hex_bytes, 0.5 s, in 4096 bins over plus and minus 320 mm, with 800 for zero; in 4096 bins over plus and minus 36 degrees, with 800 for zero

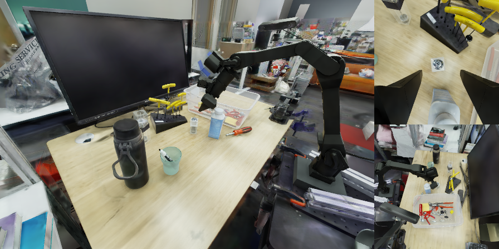R 84 309 622, -48 87 14, 25 -1 97, 62. Camera 463, 3 55 83, 100 -5 0

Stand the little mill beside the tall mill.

7F37F787C80080080042A
